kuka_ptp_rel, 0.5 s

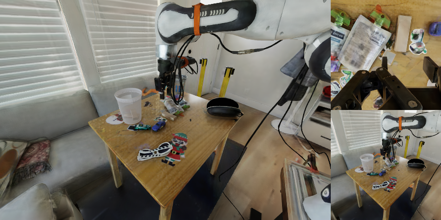R joints 9 34 -12 -63 11 93 -1, 705 41 105, -6 8 -99, -1 100 8, 57. Camera 384 514 376, 48 -70 -52, -82 -57 1

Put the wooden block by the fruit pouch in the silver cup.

PTP_REL {A1 0.91, A2 1.60, A3 -0.13, A4 0.71, A5 -0.22, A6 -0.78, A7 3.23}
